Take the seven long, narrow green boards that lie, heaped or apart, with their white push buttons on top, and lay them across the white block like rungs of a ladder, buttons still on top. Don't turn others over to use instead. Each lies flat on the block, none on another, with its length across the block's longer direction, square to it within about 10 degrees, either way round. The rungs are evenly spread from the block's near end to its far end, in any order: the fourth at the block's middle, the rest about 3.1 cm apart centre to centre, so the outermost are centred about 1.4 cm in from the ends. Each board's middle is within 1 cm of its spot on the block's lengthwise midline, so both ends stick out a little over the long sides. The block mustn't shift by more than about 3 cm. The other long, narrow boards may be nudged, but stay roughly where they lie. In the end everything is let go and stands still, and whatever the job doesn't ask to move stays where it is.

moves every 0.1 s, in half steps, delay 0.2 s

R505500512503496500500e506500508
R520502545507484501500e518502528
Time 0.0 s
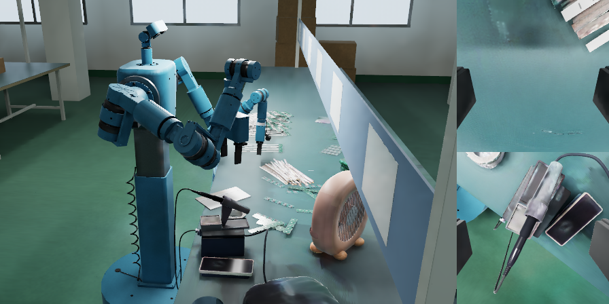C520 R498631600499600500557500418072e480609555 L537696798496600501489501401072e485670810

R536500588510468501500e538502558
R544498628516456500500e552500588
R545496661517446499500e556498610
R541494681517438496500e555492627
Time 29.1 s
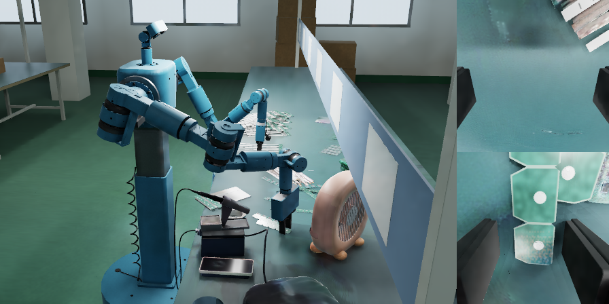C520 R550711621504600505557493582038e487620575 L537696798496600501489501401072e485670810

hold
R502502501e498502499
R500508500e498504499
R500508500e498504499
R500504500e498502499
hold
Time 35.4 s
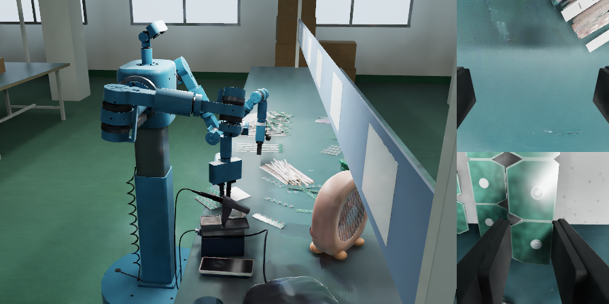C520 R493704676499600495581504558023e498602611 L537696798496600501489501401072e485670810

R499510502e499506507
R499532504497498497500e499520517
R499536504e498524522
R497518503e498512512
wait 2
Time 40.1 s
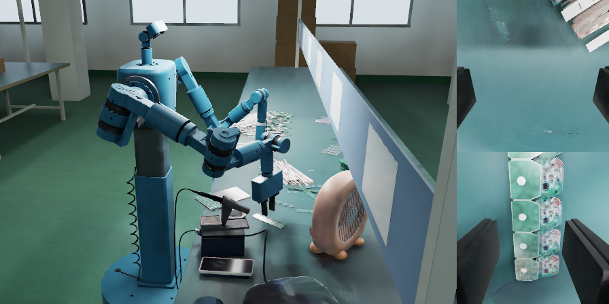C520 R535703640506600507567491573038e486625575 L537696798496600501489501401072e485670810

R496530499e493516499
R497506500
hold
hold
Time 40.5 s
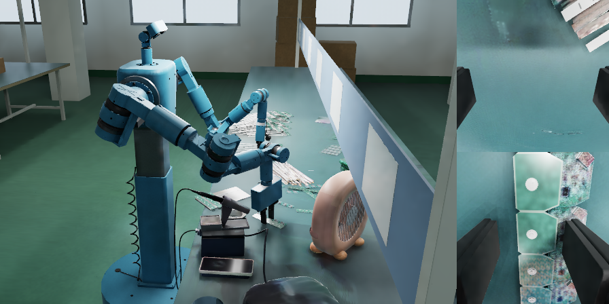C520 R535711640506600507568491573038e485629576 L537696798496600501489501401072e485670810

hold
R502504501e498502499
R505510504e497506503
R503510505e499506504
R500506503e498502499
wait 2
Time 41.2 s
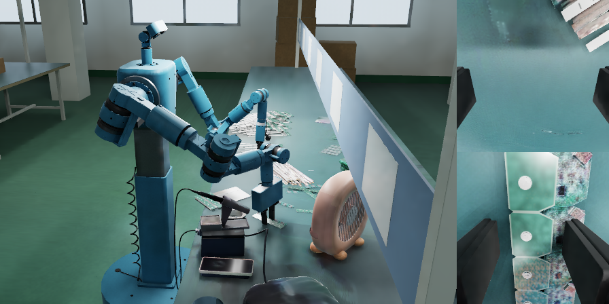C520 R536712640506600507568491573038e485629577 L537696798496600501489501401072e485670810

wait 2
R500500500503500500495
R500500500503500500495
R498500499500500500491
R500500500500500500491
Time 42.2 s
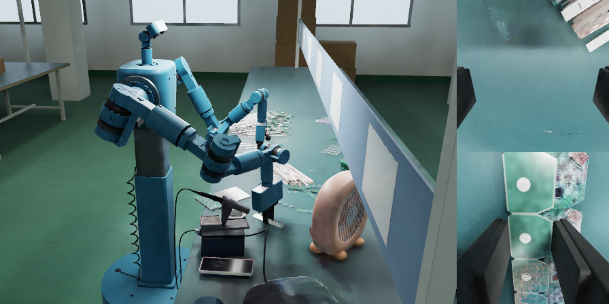C520 R536712641506599508567490573025e485629576 L537696798496600501489501401072e485670810

R500500500500500500495
R500500500500500500495
R500492500500500500495
R500484500500500500505
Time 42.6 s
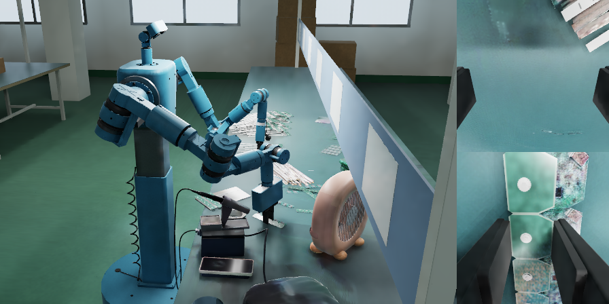C520 R536712641506599508567490573023e485629576 L537696798496600501489501401072e485670810

R500482500
R500480500
R500480500
R503480500
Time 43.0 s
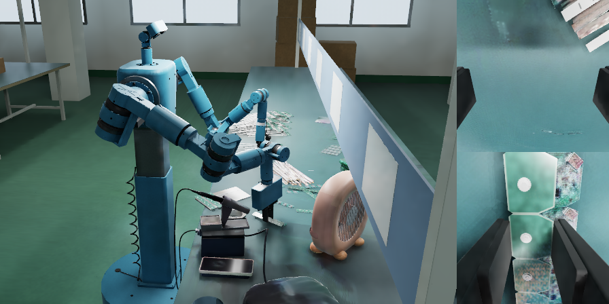C520 R535710641506600507567490573023e485628576 L537696798496600501489501401072e485670810

R503490500
R500498500
hold
hold
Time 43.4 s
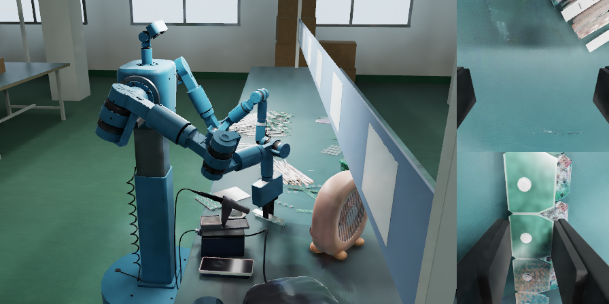C520 R536707641506600507567490573023e486627576 L537696798496600501489501401072e485670810

R498498509e502498504
R487498531502502501500e507496516
R474500559502504504500e514494533
R459500586502506504500e523492551
R447498604502508504500e525486563
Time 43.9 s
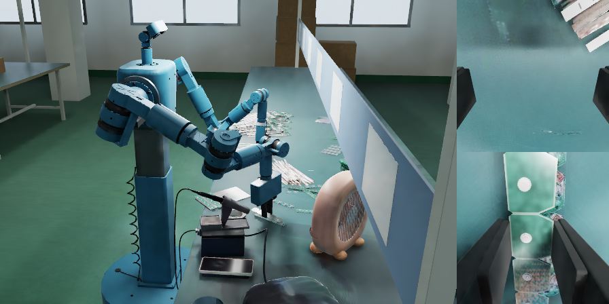C520 R533707645505600508569491572023e487626578 L537696798496600501489501401072e485670810

R433496611499508504500e526482574
R423496610498508506500e526480582
R416496607496508505500e522476586
R413498597495508503500e518474588
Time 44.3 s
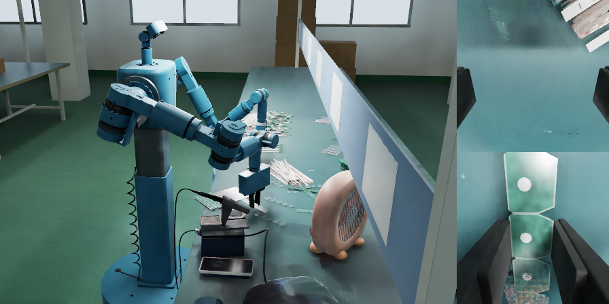C520 R521706666502600508575493566023e491623591 L537696798496600501489501401072e485670810

R415500583495508503500e515472585
R421500567493510502500e510472579
R429500550492508501500e505474572
R442502538493506499500e502478559
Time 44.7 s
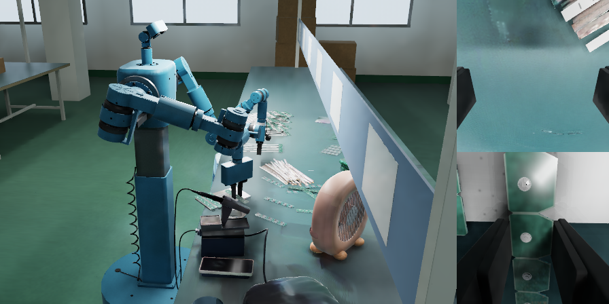C520 R503706685500600504580498560023e495618608 L537696798496600501489501401072e485670810

R458502525494504498500e500484544
R474500515e499490526
R489500507e499496510
hold
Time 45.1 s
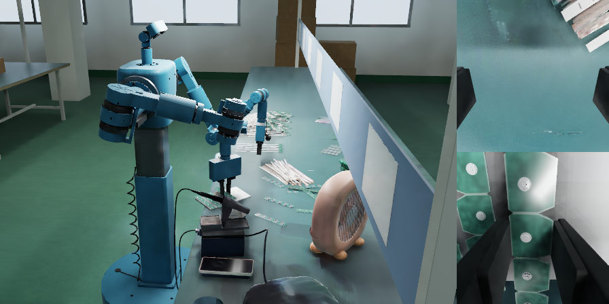C520 R492707692500600499583500556023e496614620 L537696798496600501489501401072e485670810

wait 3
R498508499e500504500
R497522497e497514500
R497524497e497516500
R498512499e497508500
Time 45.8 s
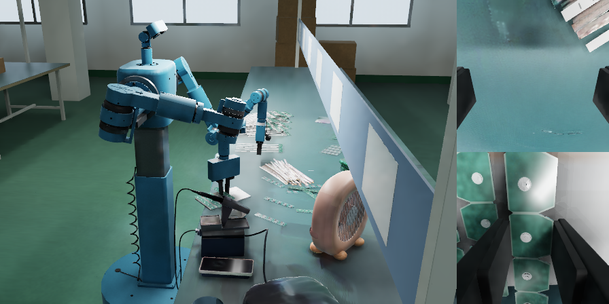C520 R491708692501600499583500556023e495614621 L537696798496600501489501401072e485670810

hold
hold
hold
hold
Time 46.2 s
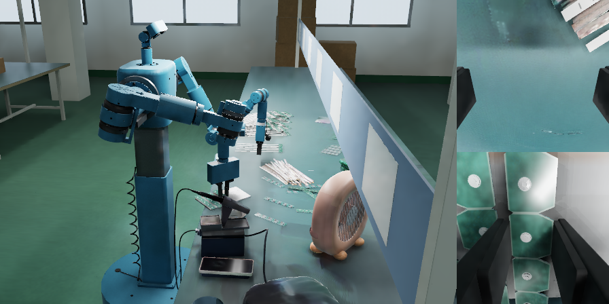C520 R491710692500600499583500556023e495615621 L537696798496600501489501401072e485670810

R500500500500502500514
R500500500500502500510
hold
hold
hold
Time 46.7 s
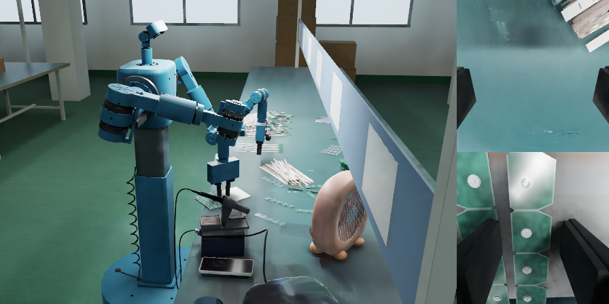C520 R491710692500600499583500556034e495615621 L537696798496600501489501401072e485670810

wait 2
R500492500
R500484500
R500482500500500500504
R500482500
R500480500e500504494
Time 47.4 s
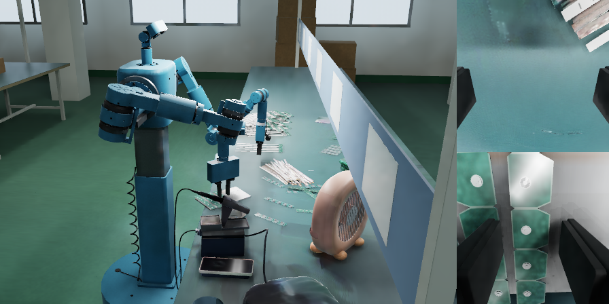C520 R491708692500600499583500556035e495615621 L537696798496600501489501401072e485670810

R500480500e498506496
R499490502
hold
hold
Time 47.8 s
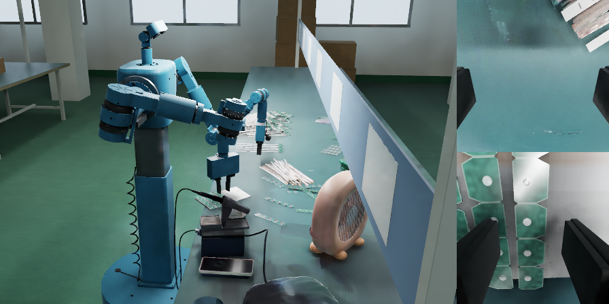C520 R491704693500600499583500556037e495614620 L537696798496600501489501401072e485670810

hold
R506500502500502500500e500500500
R524500509503512497500e500502500
R546498517506526492500e500504500
R566496524511538491500e498504499
R585494527512548489500e500506500
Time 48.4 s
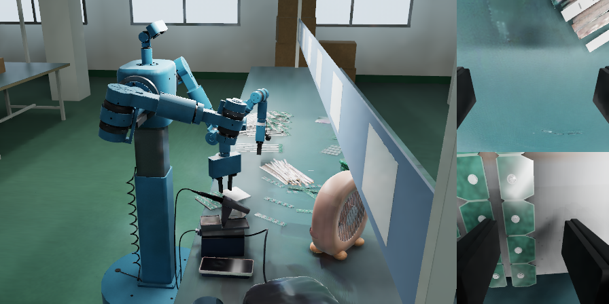C520 R494704694502600501587498550037e495614620 L537696798496600501489501401072e485670810

R601492522513558488500e499506502
R615490518516566487500e497508500
R627490507519570487500e498508499
R633490497519574487500e498508499
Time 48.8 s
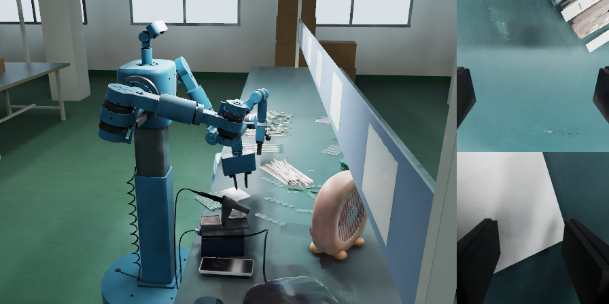C520 R514702699513599507598486512037e495615620 L537696798496600501489501401072e485670810

R636490481520578488500e497510500
R634492469520580488500e498510499
R632494452520580488500e497508500
R623498441522578490500e498508499
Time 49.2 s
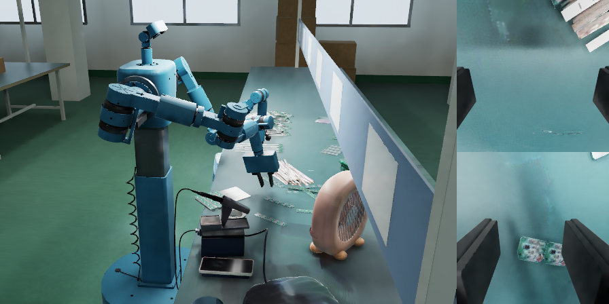C520 R543700698528595510586480453037e495617620 L537696798496600501489501401072e485670810

R610502428521576491500e498508499
R597506422518572491500e497508500
R584510419518568491500e499508502
R568512422516562493500e498506499
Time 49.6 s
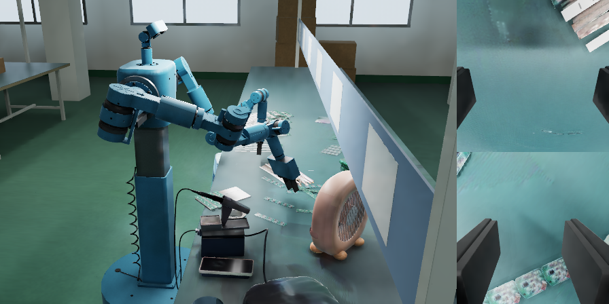C520 R569699684540591505543486411037e494619620 L537696798496600501489501401072e485670810

R554514423514552493500e500506500
R541514433511544493500e498504499
R530514442508536496500e499504504
R521510460507526498500e499502504
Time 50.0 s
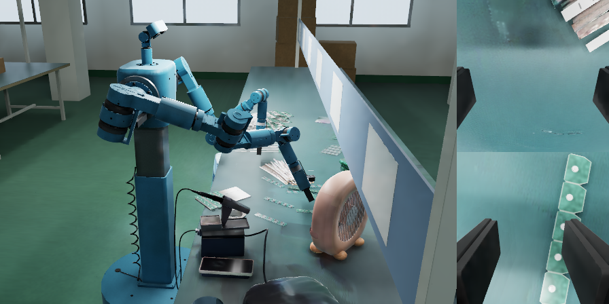C520 R583702668546589496500496400037e494620620 L537696798496600501489501401072e485670810

R511506478504514498500e500502503
R502504491e499502502
hold
hold
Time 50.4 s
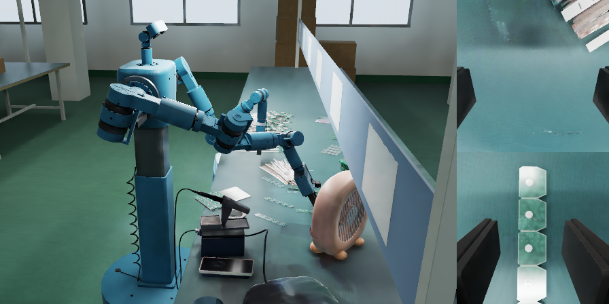C520 R587704661547588492484500401037e494621620 L537696798496600501489501401072e485670810

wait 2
R502512501e498502512
R504534501e495510522
R502540501e494514523
R496522505e495508512
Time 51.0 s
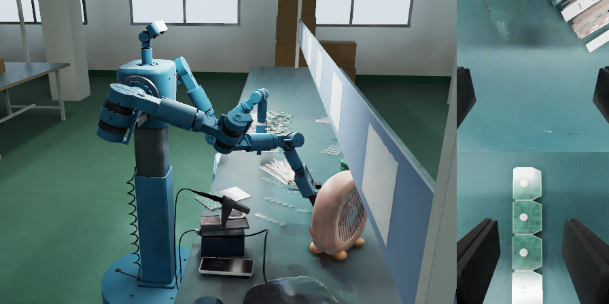C520 R587706660547588492483500402037e494621620 L537696798496600501489501401072e485670810

R499504502
hold
hold
hold
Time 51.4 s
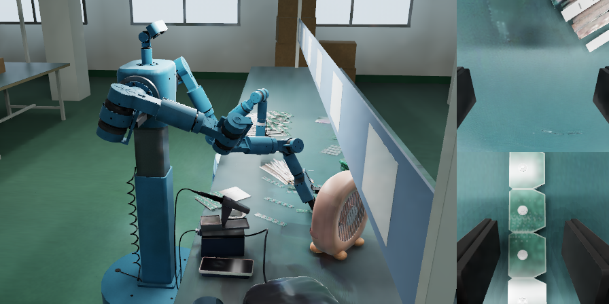C520 R587710660546588492483500402037e493623623 L537696798496600501489501401072e485670810

hold
R499502502e499502502
R500508503e499504507
R502510504e498502512
R500506503e499500504
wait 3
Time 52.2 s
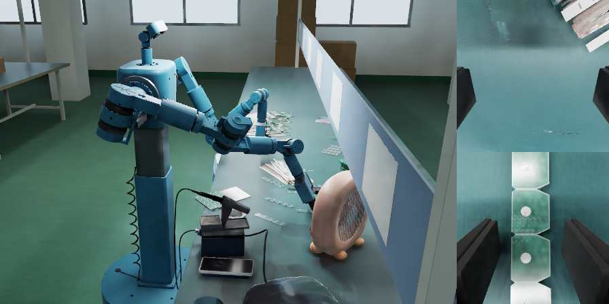C520 R587711660547588492483500401037e493623624 L537696798496600501489501401072e485670810

hold
R500500500498500499495
R500500500498500499495
R500500500500500500491
R500500500500500500491
R498500499500500500491
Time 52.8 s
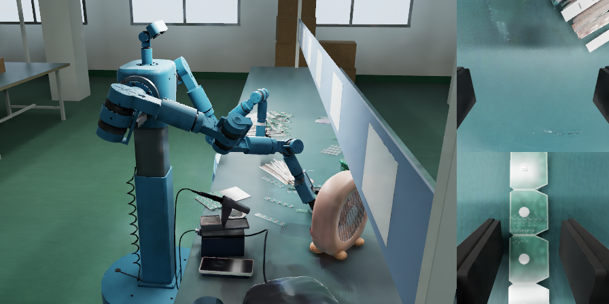C520 R587711660547588491483500401032e493623624 L537696798496600501489501401072e485670810

R498500499500500500491
R500500500498500499491
R500500500500500500491
R500500500500500500495
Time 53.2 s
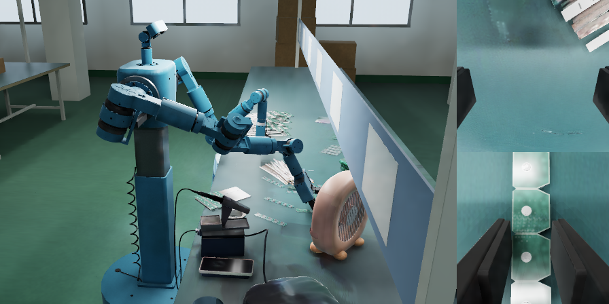C520 R587711661547588492483500401023e493623624 L537696798496600501489501401072e485670810

R500500500500500500495
R500492500500500500495
R500484500500500500505
R500482500
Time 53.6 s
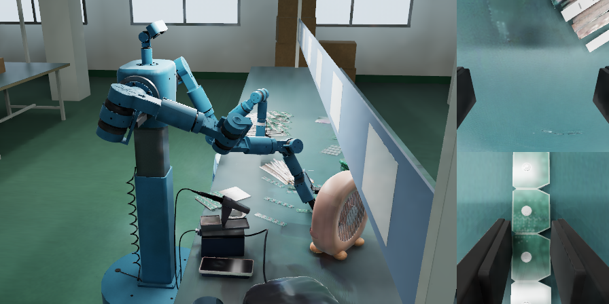C520 R587711661547588492483500401023e493623624 L537696798496600501489501401072e485670810

R500480500
R501480498
R503480500
R501488498
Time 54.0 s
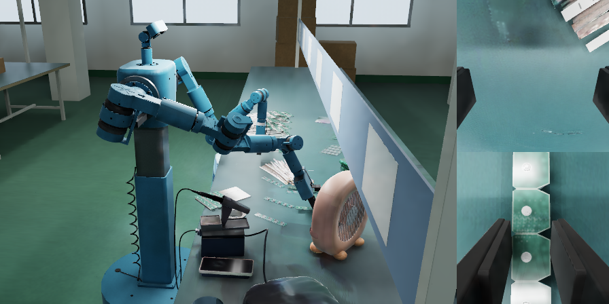C520 R587708661547588492483500401023e493622622 L537696798496600501489501401072e485670810

R500496500
hold
hold
hold
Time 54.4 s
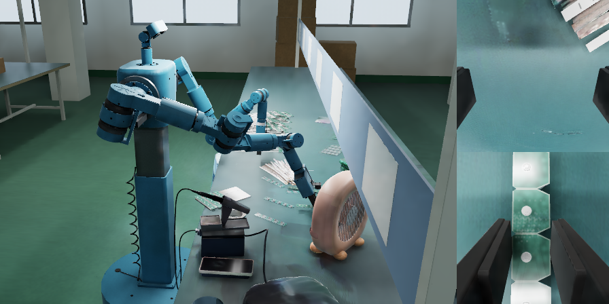C520 R587705661547588492483500401023e494622621 L537696798496600501489501401072e485670810

R500500503e500500500
R496500507500494500500e500500497
R493498515499486502500e501500493
R490498521496480502500e501500496
R486496530496476505500e501500496
R480494536496468505500e501500493
R475494542496464505500e502498488
